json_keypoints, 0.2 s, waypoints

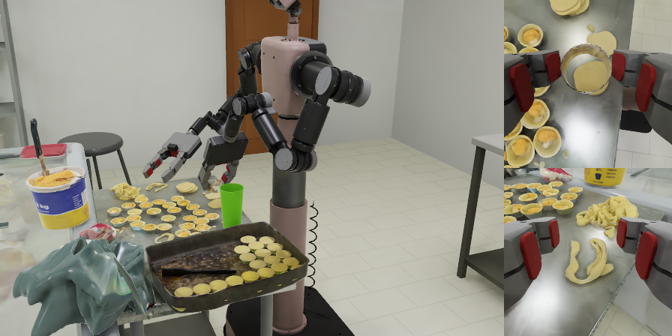R 510 -230 55, 71 57 -41, 62 -78 -3, 85. L 322 19 91, 8 -54 -84, -99 -15 0, 63. Base. Camera 814 1849 845, -31 -89 -34, -94 33 0
{"right": {"points": [425.3, -299.1, 104.9, 477.6, -189.0, 56.9, 542.6, -271.4, 53.6]}, "left": {"points": [312.1, 83.6, 192.0, 280.4, 13.3, 91.1, 362.6, 25.4, 91.0]}, "base": [0.0, 0.0, 0.000]}

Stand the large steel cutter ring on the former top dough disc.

{"right": {"points": [425.5, -298.9, 104.9, 478.0, -189.1, 57.1, 542.4, -270.8, 53.4]}, "left": {"points": [309.0, 74.2, 162.0, 277.2, 3.6, 61.4, 359.2, 16.3, 60.8]}, "base": [-0.1, 0.0, 0.000]}
